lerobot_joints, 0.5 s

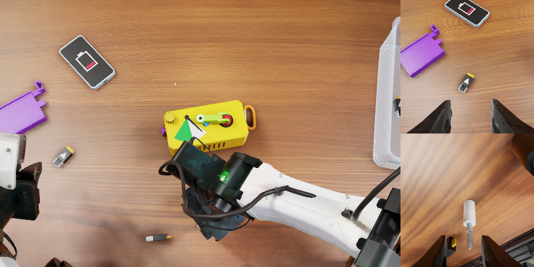R joints 56 95 54 -42 -15 109, 127 21 54, -15 25 -96, -80 -60 -3, 27. L joints 42 41 40 -56 33 40, 199 307 185, 70 -10 -71, -13 -99 1, 30. Camera 19 35 906, 31 -2 -95, -1 -100 1
{"right_j1.pos": 56.3, "right_j2.pos": 94.8, "right_j3.pos": 54.1, "right_j4.pos": -42.1, "right_j5.pos": -14.6, "right_j6.pos": 109.2, "right_grip.pos": 29, "left_j1.pos": 42.3, "left_j2.pos": 40.9, "left_j3.pos": 39.7, "left_j4.pos": -56.1, "left_j5.pos": 33.4, "left_j6.pos": 40.3, "left_grip.pos": 32}

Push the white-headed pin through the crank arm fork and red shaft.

{"right_j1.pos": 56.9, "right_j2.pos": 98.1, "right_j3.pos": 53.0, "right_j4.pos": -39.8, "right_j5.pos": -13.9, "right_j6.pos": 109.8, "right_grip.pos": 28, "left_j1.pos": 42.3, "left_j2.pos": 40.9, "left_j3.pos": 39.7, "left_j4.pos": -56.1, "left_j5.pos": 33.4, "left_j6.pos": 40.3, "left_grip.pos": 31}
